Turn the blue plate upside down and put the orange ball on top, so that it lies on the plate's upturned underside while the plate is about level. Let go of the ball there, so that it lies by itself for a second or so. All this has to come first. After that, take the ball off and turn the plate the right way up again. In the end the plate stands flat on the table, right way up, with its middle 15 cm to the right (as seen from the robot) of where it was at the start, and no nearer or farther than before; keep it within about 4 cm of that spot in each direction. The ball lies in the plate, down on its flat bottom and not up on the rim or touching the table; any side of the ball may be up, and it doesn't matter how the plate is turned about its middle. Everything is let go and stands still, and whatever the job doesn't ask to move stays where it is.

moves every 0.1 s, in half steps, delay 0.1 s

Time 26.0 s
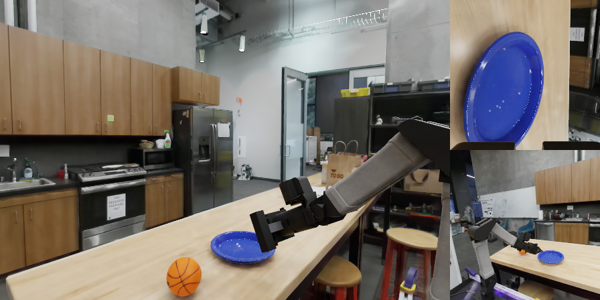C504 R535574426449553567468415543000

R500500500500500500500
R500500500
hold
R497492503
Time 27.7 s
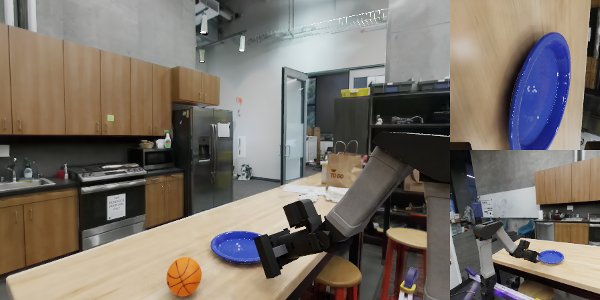C504 R537588423448551568470414541029

R494504508515496511500
R495506504512496508500
R495510504510496505500
R497512500508496503500
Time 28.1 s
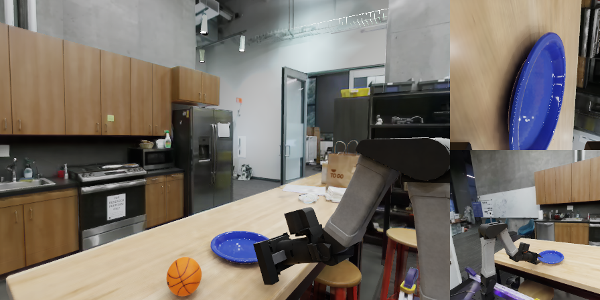C504 R536589424446545571473411536029

R497514500508496503500
R499516498505496503500
R500512497
R502504496
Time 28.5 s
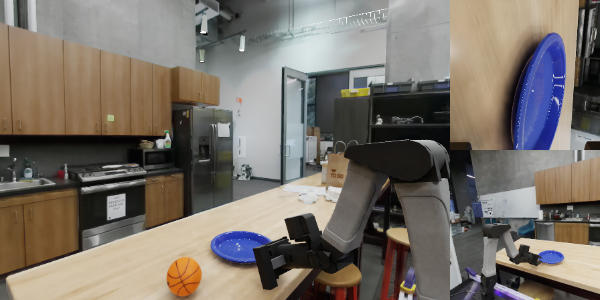C504 R535591425446543572474410534029

R502502496
R503504495
R502508493
R503510492
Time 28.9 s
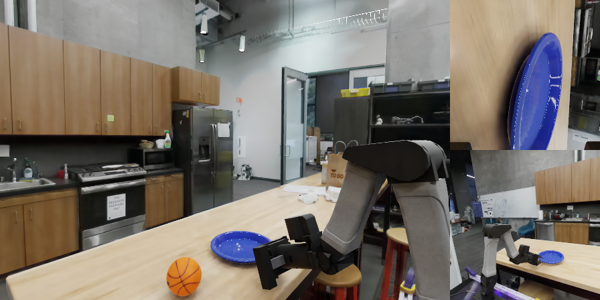C504 R535590425445541573475409533029

R502510493
R502506496
hold
hold
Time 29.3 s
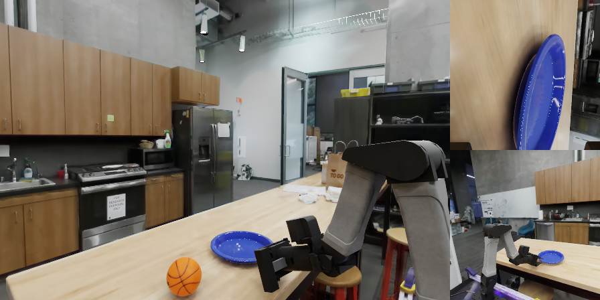C504 R536592424444542572474409533029

hold
hold
R501506502
R501512502
R501518502
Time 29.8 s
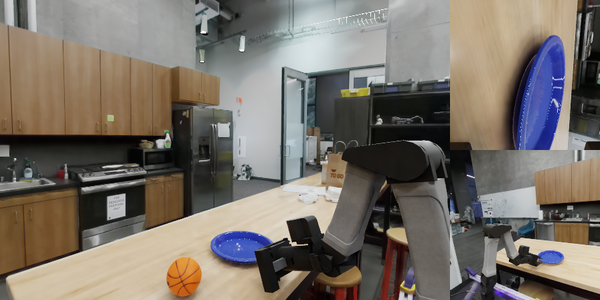C504 R535592425444542571474409533029

R501516502
R500514503
R497510505
R495506507
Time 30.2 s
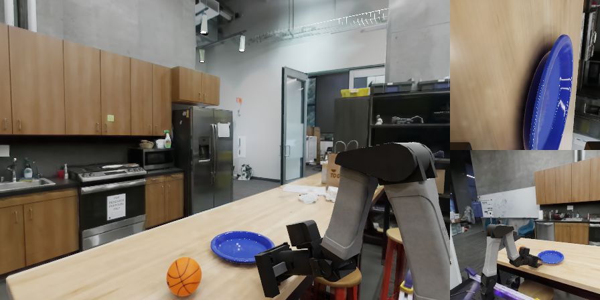C504 R536596424444543571474410534029

R494506508
R489502512
R491502514
R489506515
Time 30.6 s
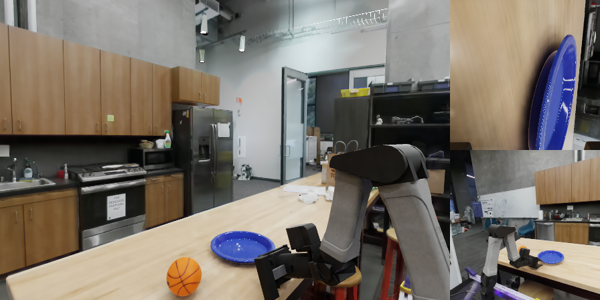C504 R535597425444542571474409533029

R488510516
R500500500
R500500500500500500500
hold
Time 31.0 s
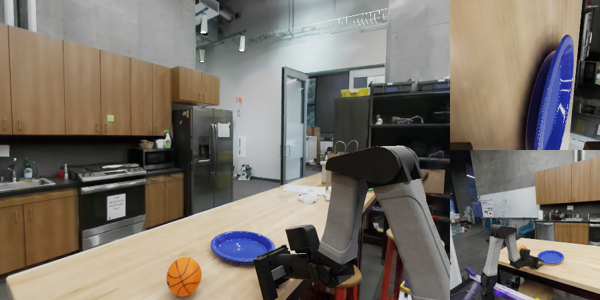C504 R535597426444540572474409531028

hold
R497508503495502497500
R495516507490502495500
R495516507490502495500
R491516511490502495500
R491516514490502495500
R488516516492502497500
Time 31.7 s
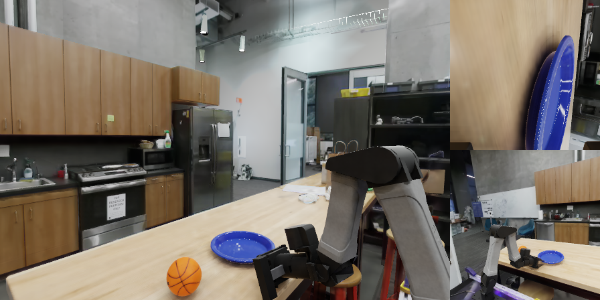C504 R534597427444541572474409531028

R488516516492502497500
R488514516492502497500
R486514515492502497500
R489516512492502497500
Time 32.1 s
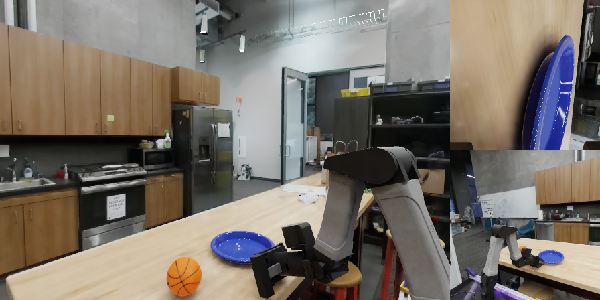C504 R533597429444541572473409532028

R491516508492502497500
R494516505492502497500
R495514504492502497500
R495516504493502498500
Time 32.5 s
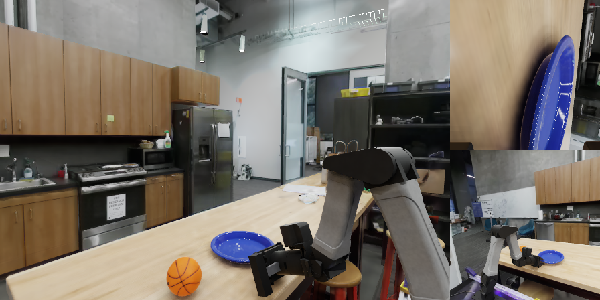C504 R532597429444542572473409532028

R495514504493502498500
R497514503493502498500
R502514499493504498500
R504514499493502498500
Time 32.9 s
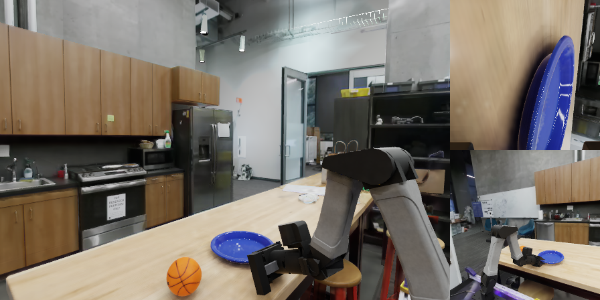C504 R532597430444542571473409532027

R505514496493502498500
R503514495495502497500
R503514495495502497500
R503514495
R503514495495500497494
R503514495495500497494
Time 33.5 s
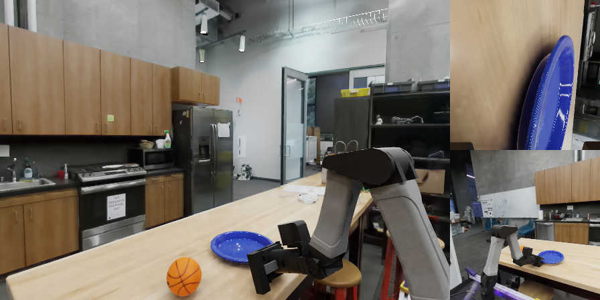C504 R532597430444543571473410533025

R502512496496500498488
R500504500497500500495
R500504500497500500482
R500506497497500500488
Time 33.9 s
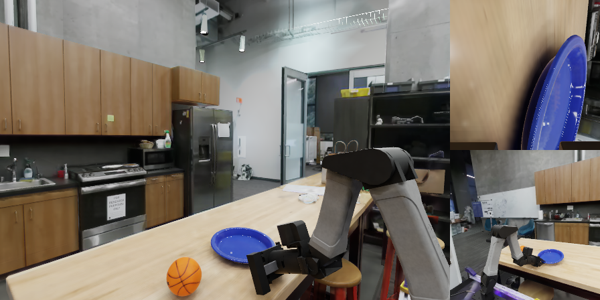C504 R532598431445544571473410534008

R503508495499500498492
R503508495499500498492
R503508495499500498492
R502486499
R498462501
R495446504
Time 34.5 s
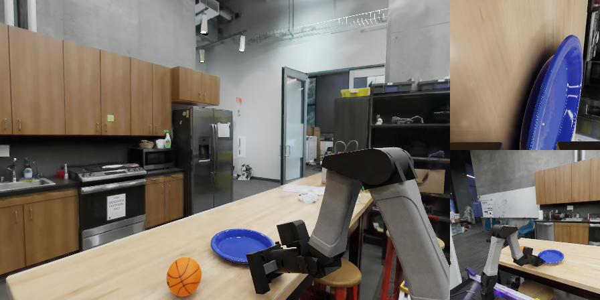C504 R532598431445545570472411535008

R494430508
R489432512505500503492
R489436515510500505492
R489440515512500508492
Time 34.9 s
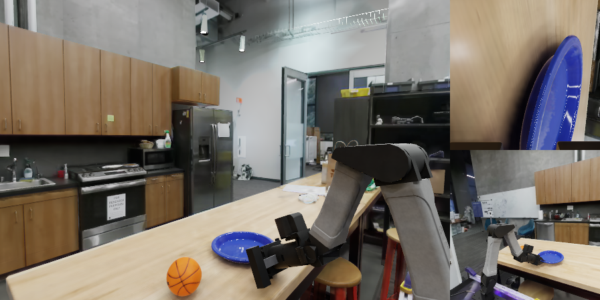C504 R532596430447551568469414541008

R489440515514500509492
R489442515515500508492
R489442515515500508492
R488444516515500508492
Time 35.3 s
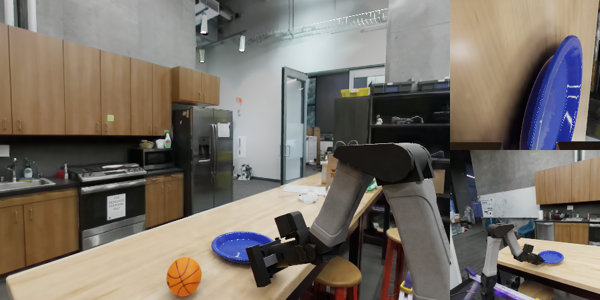C504 R532596430447551567469414541008

R488448516515500508492
R489460515512500508492
R494476508510500505492
R497486505505500503492
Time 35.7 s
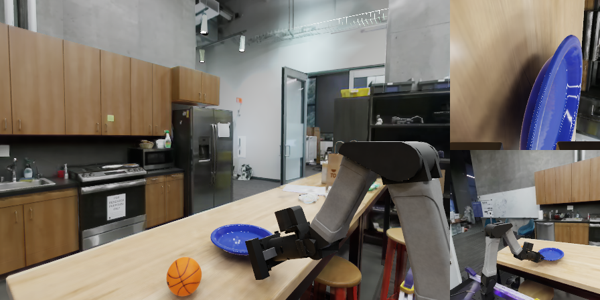C504 R531590431446547569472412538008

R497490503
R497492503
R497494503
R498496501
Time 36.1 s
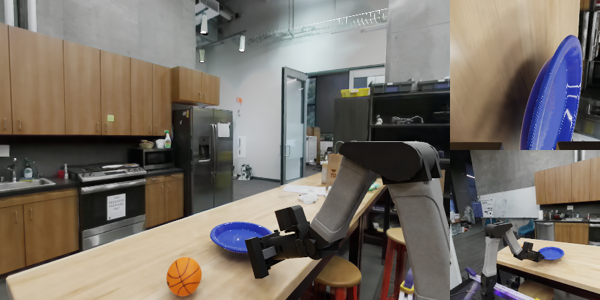C504 R531589432445545570472411536008

hold
hold
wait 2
R510474502491504511492
R520446504480508523492
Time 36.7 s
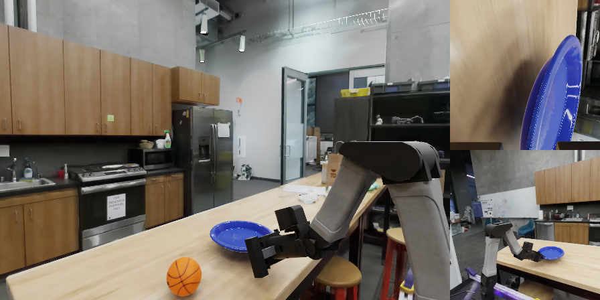C504 R531589432445545570473411536008

R531414508471510531492
R538402510462512536492
R542414503452510534492
R542438490443508532492
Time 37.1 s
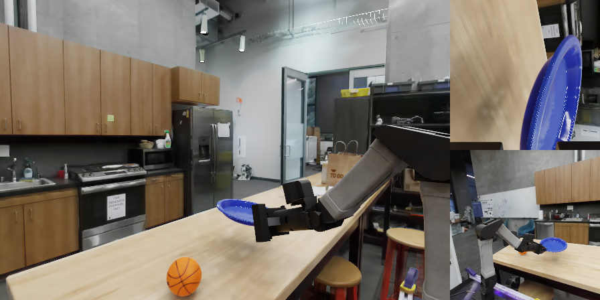C504 R535564437443535574495408540008

R538464480436504530492
R536476477433504530492
R529492472432504528492
R525498470433504530492
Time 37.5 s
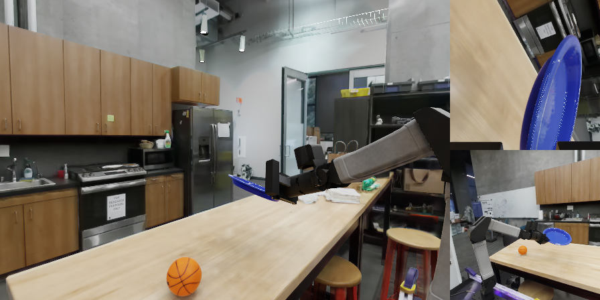C504 R541548440440538570513418555008

R514520467431512537492
R506538468429518544492
R499550469418530556492
R499552474411538565492
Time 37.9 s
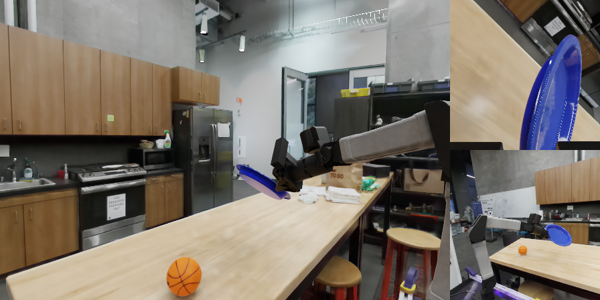C504 R543544438438542566534438571008

R500548482403548577492
R499552487394554585492
R497558484386558592492
R494556484383560597492
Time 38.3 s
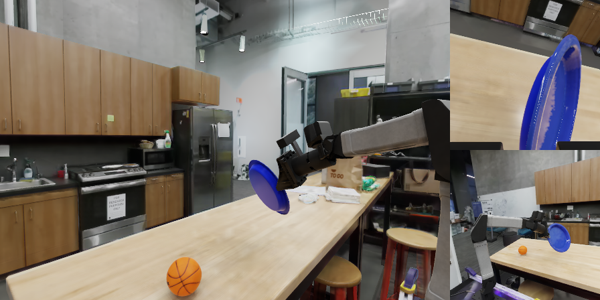C504 R544544438438542567569487571008

R491550481383560600492
R490542482383560600492
R490536485390558596492
R488532486396554591492
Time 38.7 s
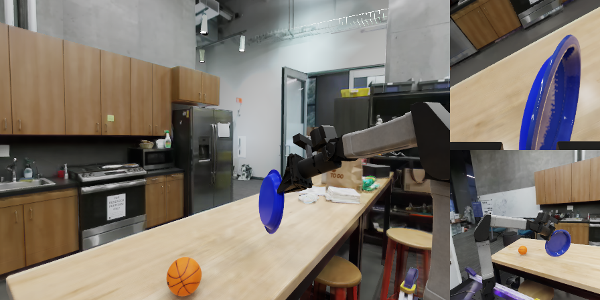C504 R544546437439544566578550538008

R489530488408548580492
R491538489416542571492
R513550497424532559492
R534558502432524549492
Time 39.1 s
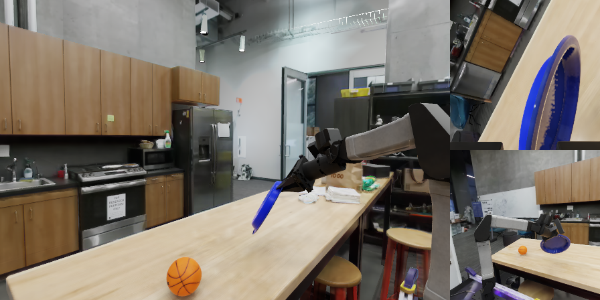C504 R544544436438544565558581500008

R560562511439518543492
R574566512441514539492
R559560504450506531492
R547568478459500523492
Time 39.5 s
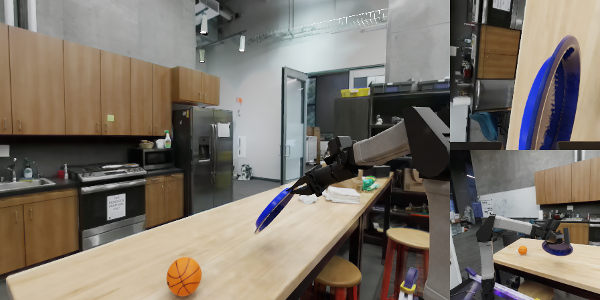C504 R556549441439546564542588477008

R538570456472494517492
R538576443479492513492
R538594434481492509492
R544586440490494506492
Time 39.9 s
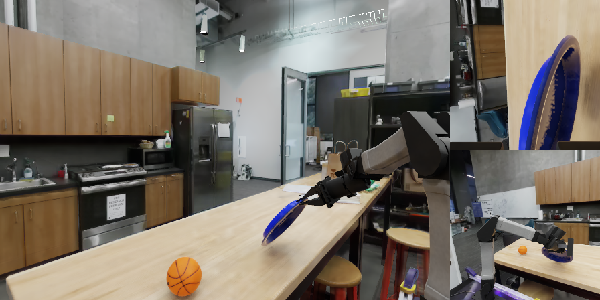C504 R562559435436550559537587467008

R539574447498494504492
R536594450494494502492
R537612451490496501492
R534624451486498499492
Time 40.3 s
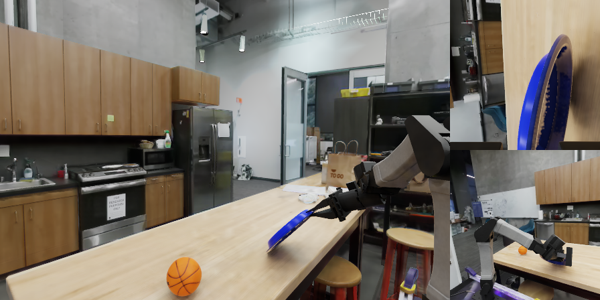C504 R568563431433543560534590474008

R529640454482500497492
R526652456480500496491
R522656462478500496490
R518648463477500499490
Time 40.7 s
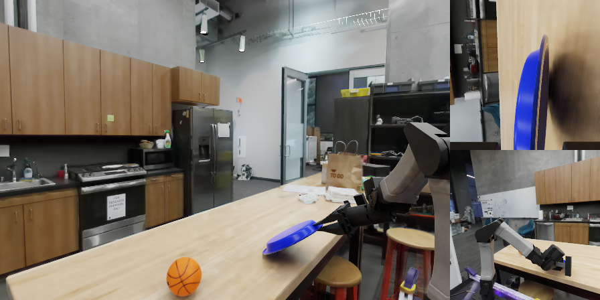C504 R571575427432542560535590475011

R515628468480502499490
R510612470483502499490
R509592471483502496490
R509594471480504496490
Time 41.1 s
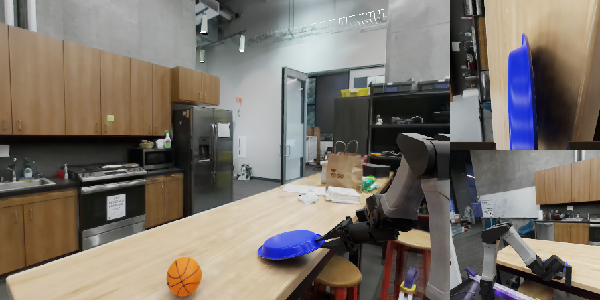C504 R572584426431541560534591477012

R509596468476506494490
R511600467475506496490
R511596467472508495490
R509594465472508495490
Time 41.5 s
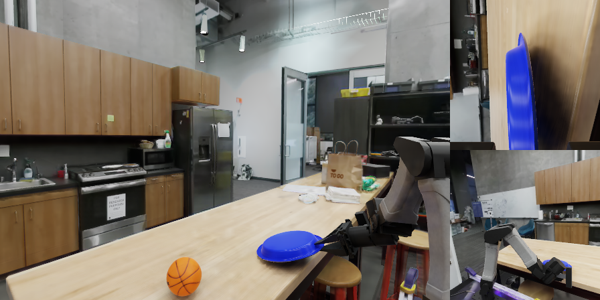C504 R572586427430539560534592480013

R509594465470508497490
R509598465470508497490
R509600465470508497490
R508596464472508495490
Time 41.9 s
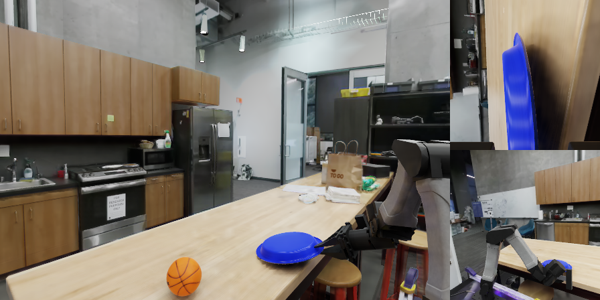C504 R573589427430539560534592479014

R508586464472508495490
R509580465472508495490
R508578467472508495490
R508578467472508495490
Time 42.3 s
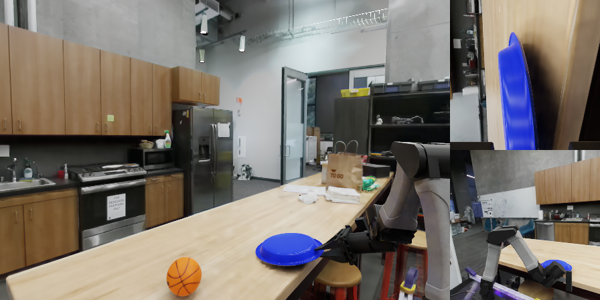C504 R572590427430539560534592479014

R508578467472508495490
R508570469475508496490
R504538478483504499500
R503500495496500501495
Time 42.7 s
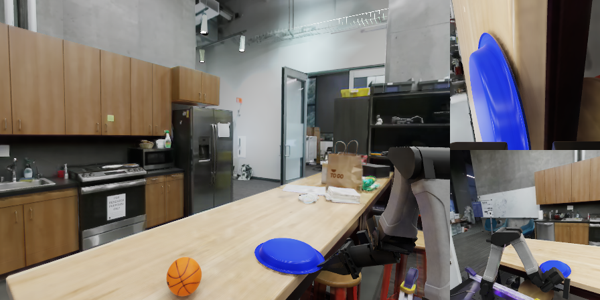C504 R573601422434549557536587467005

R500488500500498503495
R500488500
R498488501
R500490503
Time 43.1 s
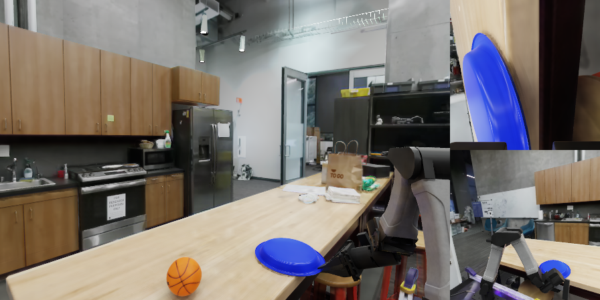C504 R574601422434549557536587467005

R500490503
R500492503
R500492503
R500492503
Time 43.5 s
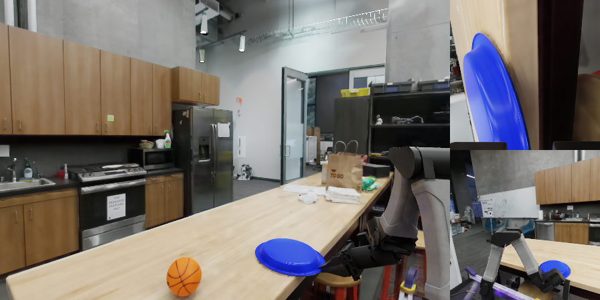C504 R574601422434550556536587466005

R500492503503500500521
R500492503503500500521
R498492504504500502519
R498490507507498499500
